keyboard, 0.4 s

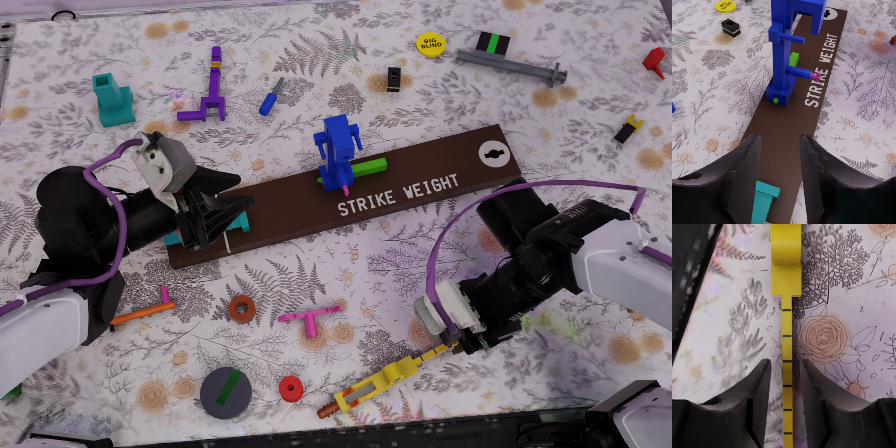R 140 772 197, -62 72 -33, -47 0 88, 24. L -127 668 357, 83 11 55, 55 -1 -83, 28. Camera 813, -1 91 42, 100 1 0

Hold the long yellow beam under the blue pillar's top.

R> a1 r1
